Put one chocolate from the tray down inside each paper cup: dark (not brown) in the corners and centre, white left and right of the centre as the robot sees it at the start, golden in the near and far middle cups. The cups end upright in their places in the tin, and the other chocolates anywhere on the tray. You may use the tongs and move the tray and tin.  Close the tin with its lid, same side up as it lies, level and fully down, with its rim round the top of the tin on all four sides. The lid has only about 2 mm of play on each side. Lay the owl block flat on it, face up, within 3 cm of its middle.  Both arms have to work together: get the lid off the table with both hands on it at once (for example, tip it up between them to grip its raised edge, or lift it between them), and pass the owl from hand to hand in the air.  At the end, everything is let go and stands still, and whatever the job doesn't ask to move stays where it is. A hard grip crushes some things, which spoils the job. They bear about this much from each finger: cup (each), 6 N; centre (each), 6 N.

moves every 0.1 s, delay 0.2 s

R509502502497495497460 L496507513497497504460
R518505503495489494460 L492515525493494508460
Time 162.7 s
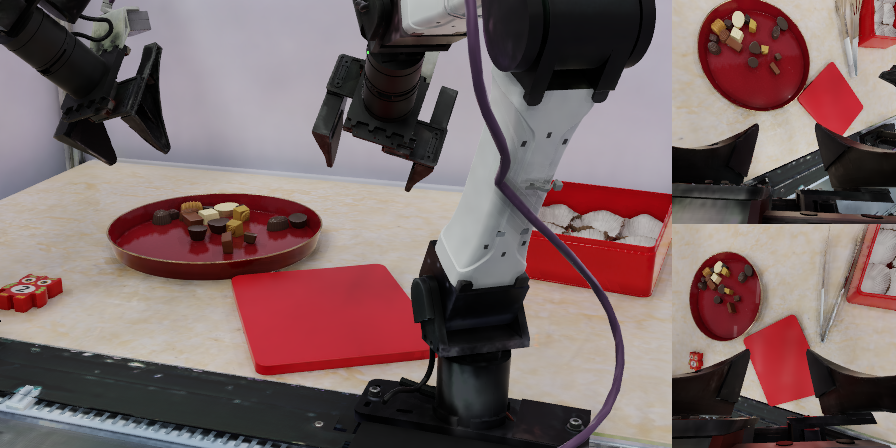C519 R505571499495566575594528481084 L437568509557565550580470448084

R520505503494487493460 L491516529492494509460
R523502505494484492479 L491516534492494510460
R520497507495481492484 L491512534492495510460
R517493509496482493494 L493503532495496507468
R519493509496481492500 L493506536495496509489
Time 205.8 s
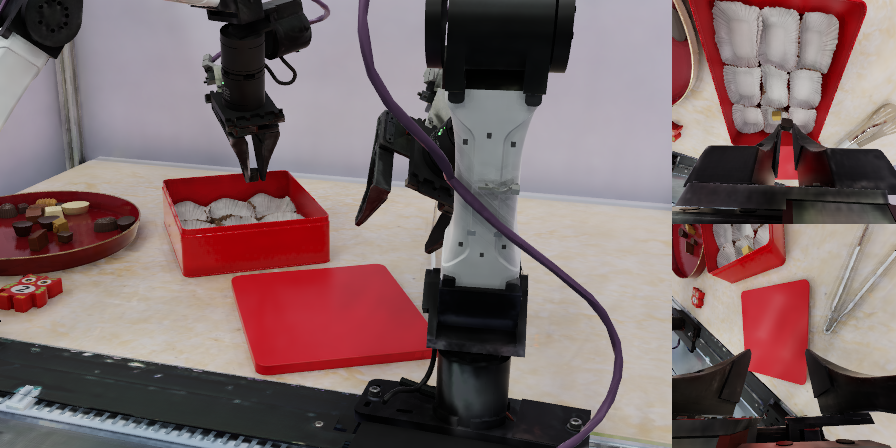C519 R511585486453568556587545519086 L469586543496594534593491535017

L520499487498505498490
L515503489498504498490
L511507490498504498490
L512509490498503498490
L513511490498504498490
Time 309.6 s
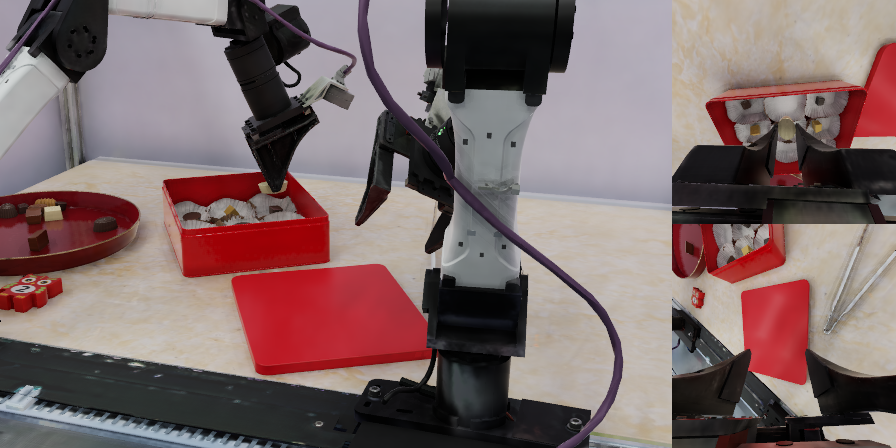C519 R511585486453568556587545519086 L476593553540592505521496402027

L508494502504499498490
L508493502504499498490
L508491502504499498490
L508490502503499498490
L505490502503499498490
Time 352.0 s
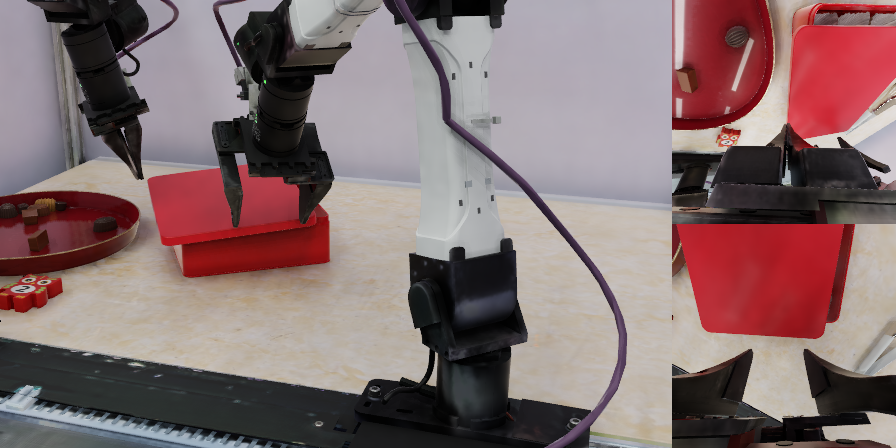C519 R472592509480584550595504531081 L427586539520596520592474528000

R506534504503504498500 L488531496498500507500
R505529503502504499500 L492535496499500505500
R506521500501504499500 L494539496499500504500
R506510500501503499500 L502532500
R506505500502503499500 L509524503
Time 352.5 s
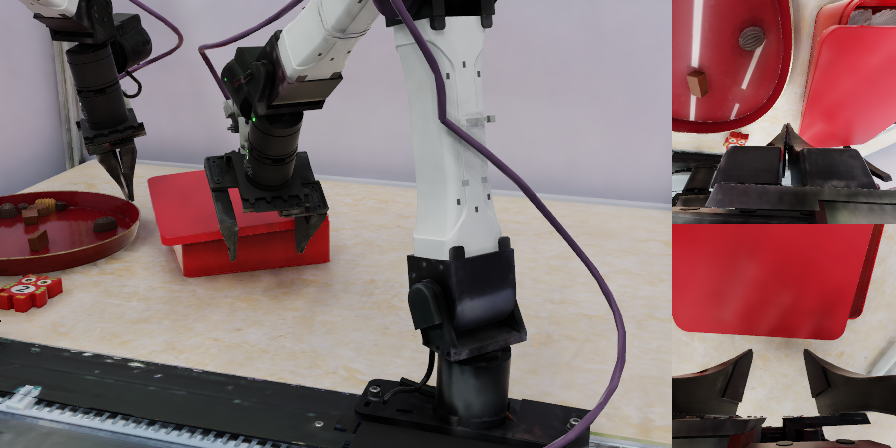C519 R472601508482584551595502530081 L424595538513598517594482528000

R507506498501503499500 L516515504
R508507497500503498500 L519509504
R508506496499503498500 L523503505
R506503498500503499500 L524500508
R504501499 L522500507
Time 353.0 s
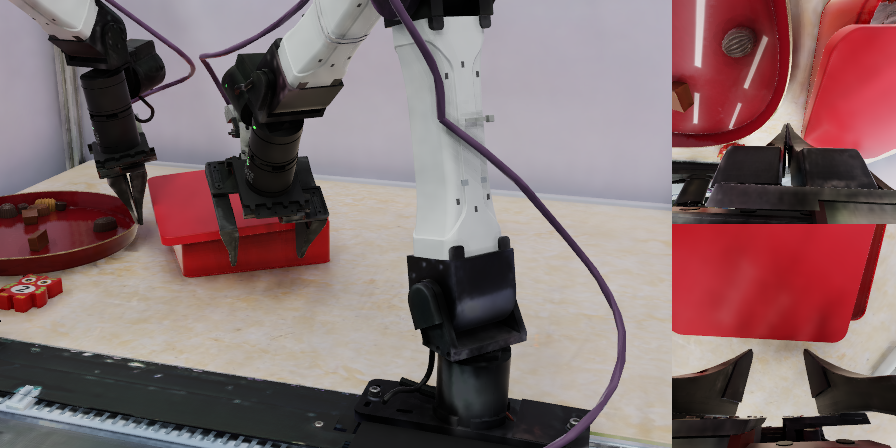C519 R472601509483583553596501529081 L429601539513598517595483527000

R503501499 L521501504
R499498506 L521502502
R496497513 L521501501499498502500
R493496519 L514502499499498502500
R491496524 L509502498
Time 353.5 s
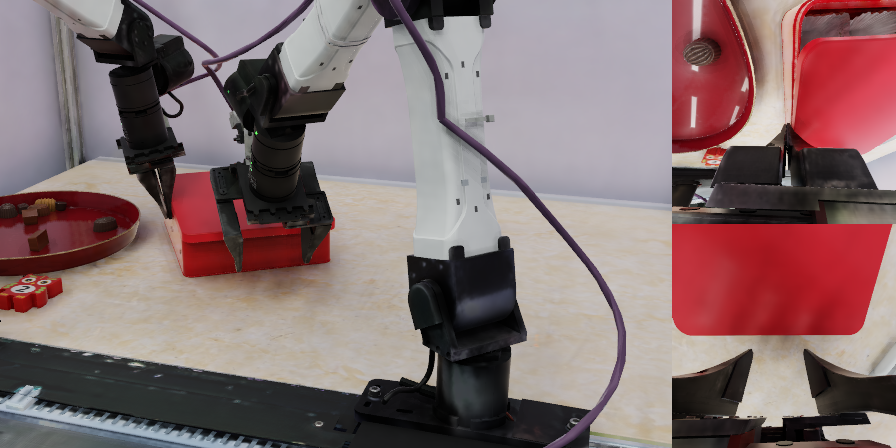C519 R474603508485583553596500527081 L437600543513597519595483526000

R489495525 L503502496
R490495523 L502501497
R491496522 L494500494
R491497521499497499500 L486498492
R491497521498497500500 L478496490
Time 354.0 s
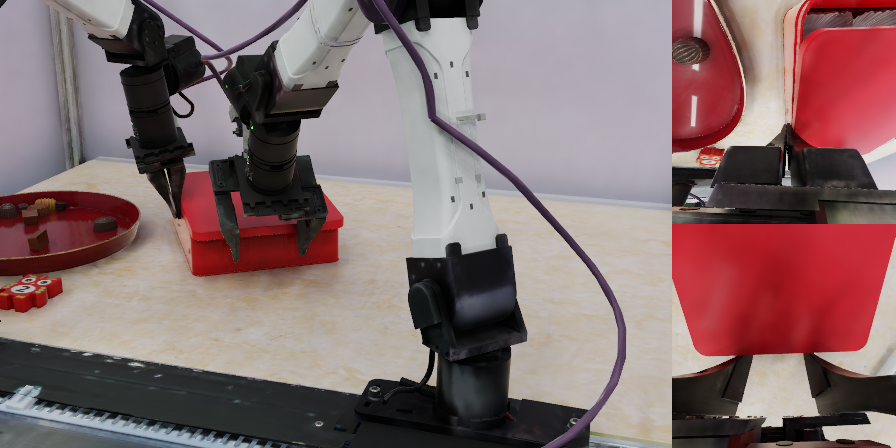C519 R471602517485582555597501525081 L439600543512598518595483527000

R491497521498497500500 L473494487
R493497515498497500500 L476476490501500500540
R494497510499496500500 L483461491502501499540
R495497505499496500500 L490457489501503499540
R494497503499496501500 L484465478501509501540
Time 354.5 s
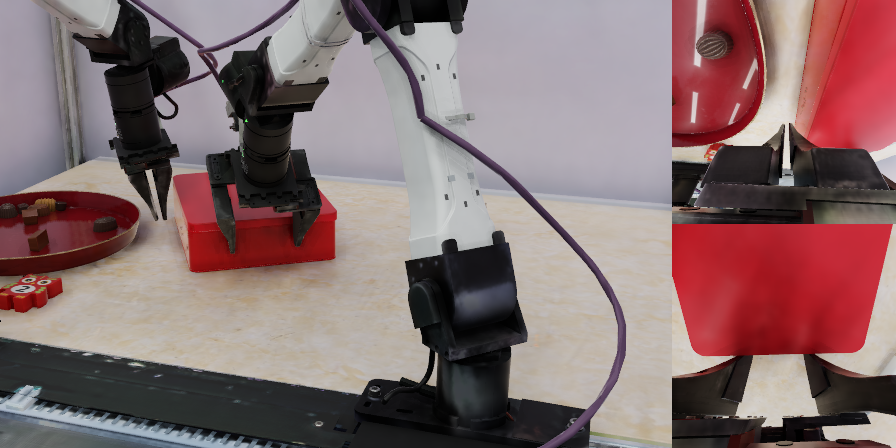C519 R470602523486583554597500524081 L433598541511598518594484529037

R494497503499496501500 L476476468502514503538
R494497503499496501500 L475487465501515504525
R496497497500497501500 L470495460500516506500
R498496491 L470499461501518507500
R499496488 L471502462501517507500
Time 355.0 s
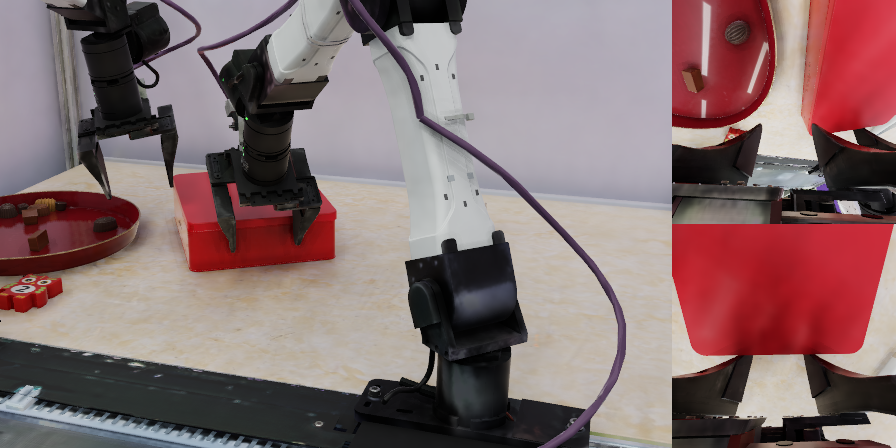C519 R470602523486584553597500526081 L427588533512597520597484516079

R501496483 L469500461502518507500
R503493479 L468499462504519507500
R502489481 L470501463503518507500
R497475486506498503500 L469502461503519507500
R492465489510498505500 L468502461503520508500
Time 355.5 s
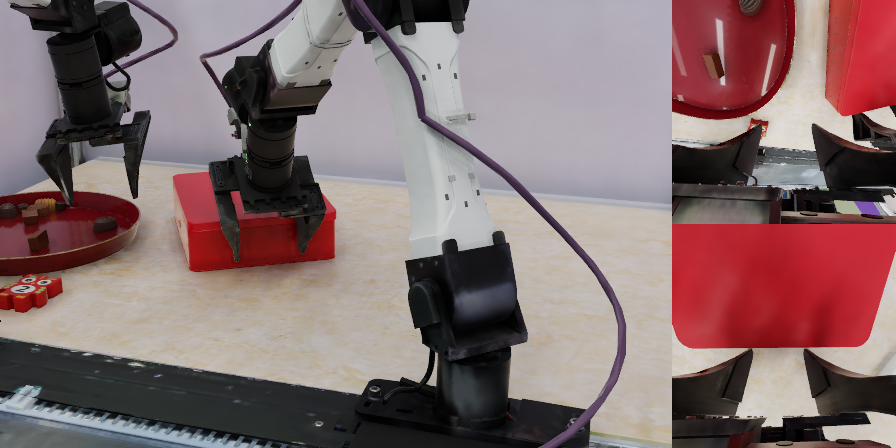C519 R473603519487585551597499526081 L418587521511597521599489499079

R490464490511497505500 L469505463502518508500
R486464488516497506500 L469508462502520509500
R484466488521497507500 L468513462502521509500
R484470486525497508500 L473527468501516508500
R482467488528497509500 L479536477500511506500
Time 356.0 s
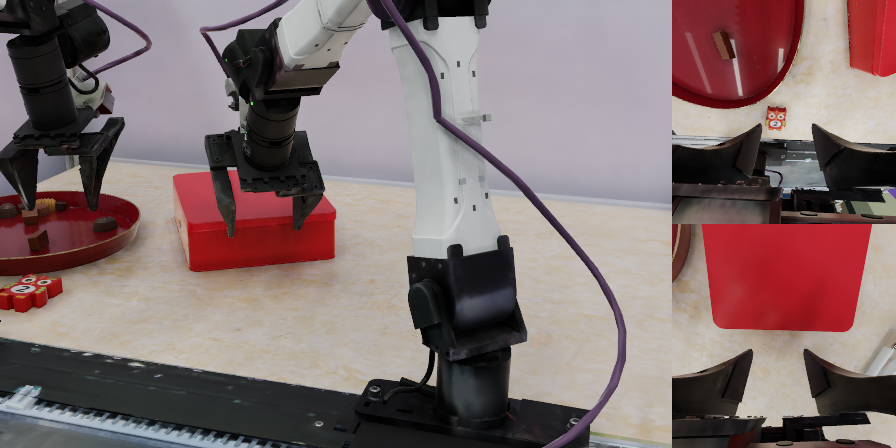C519 R470593516480577560596502529081 L409588509511596524597495478079

R481461493531497511500 L488530489499506505500
R480457496533498512500 L495520497500504503500
R486464500526499510500 L498508502502502501500
R487465501525500509500 L498506501
R489467500523500509500 L496506499
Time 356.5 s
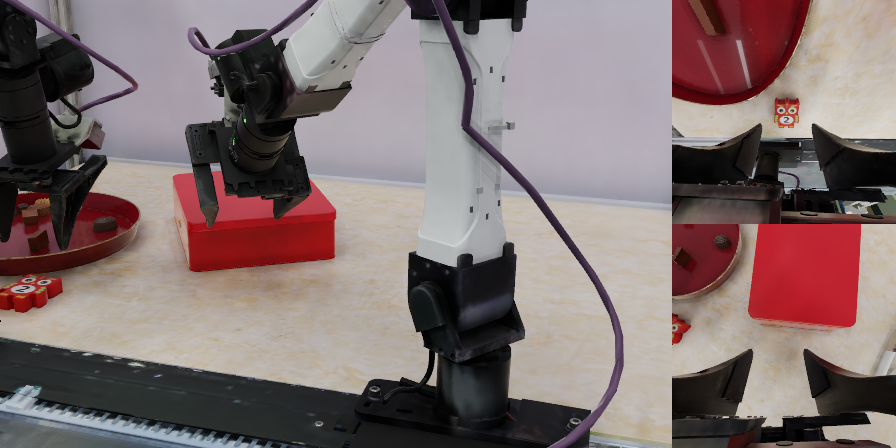C519 R463586509469556577593502536081 L404595504509597522595498470079

R490470496522500508500 L496506498
R493474495517500507500 L496505497
R494473497516500507500 L498503498
R496475497514500506500
R496478494514500506500
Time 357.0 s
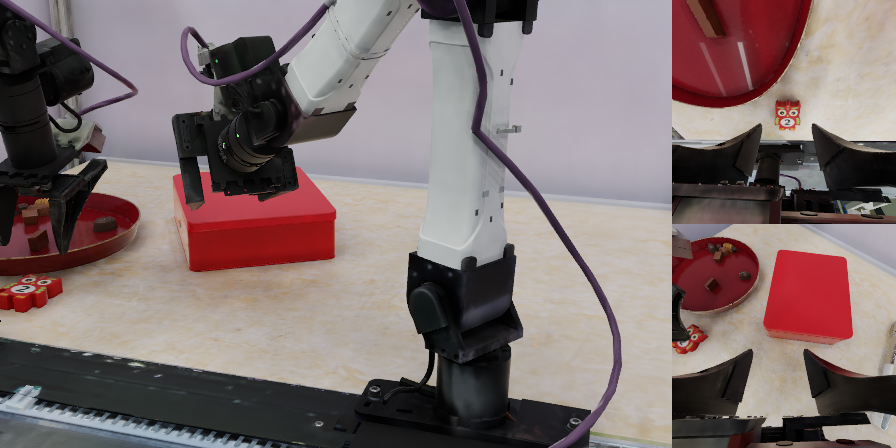C519 R460580510464538585592501538081 L404597503507597522595500469079

R495479493513500505500
R496479493513500506500
R496479493513500506500
R498481493511500505500
R499484494508501504500
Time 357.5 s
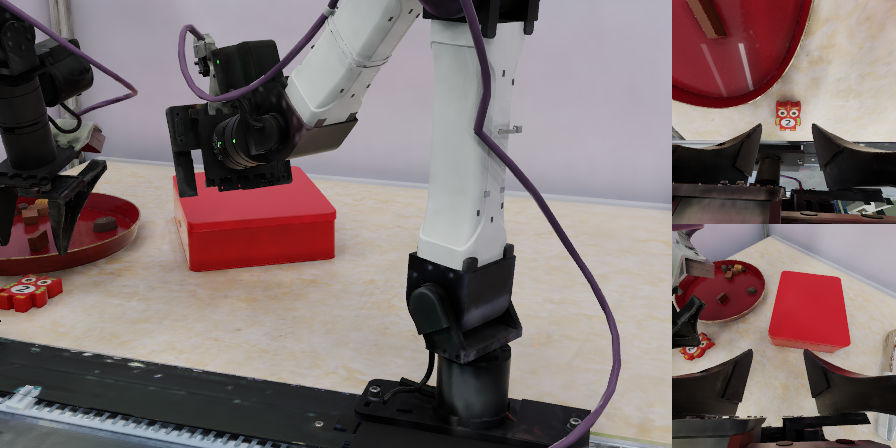C519 R458576509462527588592500540081 L404597503508597523595500469079

R501487495506501504500
R502490495505501503500
R502492494504501503500
R502493494503501502500
R502494494503500502500
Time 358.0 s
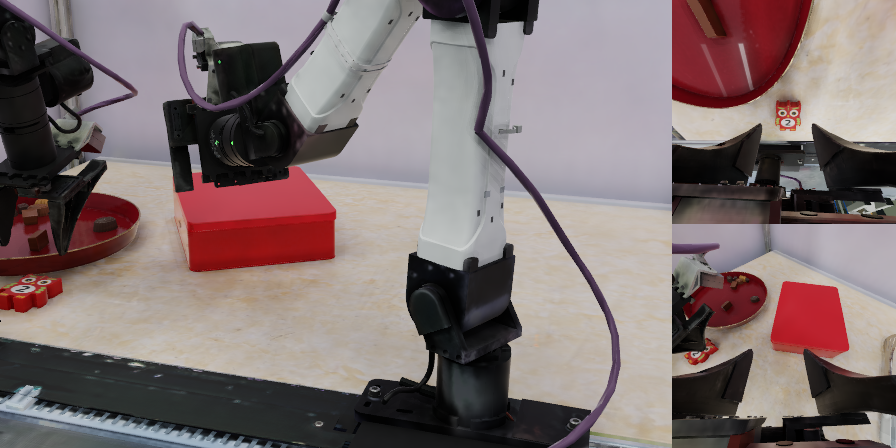C519 R457574508461523589592500540081 L404597503508597523595500469079

R501494497
R501496499
hold
hold
R499502500
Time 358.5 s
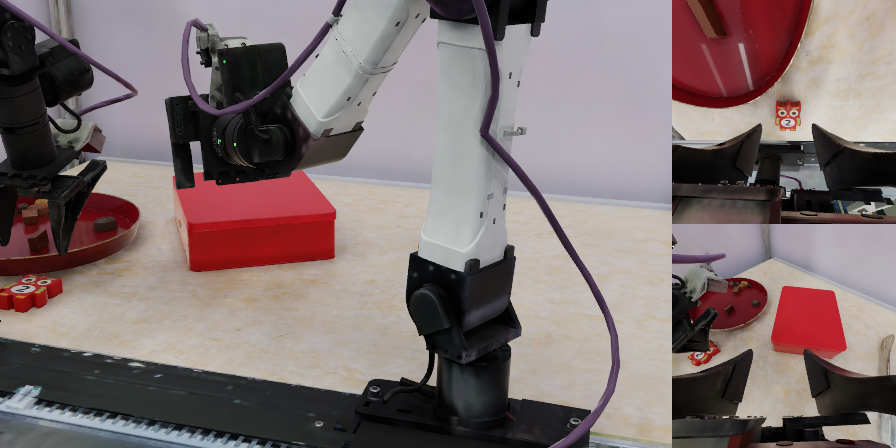C519 R458572507461519590592501539081 L404597503508597523595500469079

R499502500
hold
R499502500
R499502500
R499502500
hold
R499502500
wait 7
L501509499
L502518499
L503524499
L504524503
L506519507
L506516509503499498500
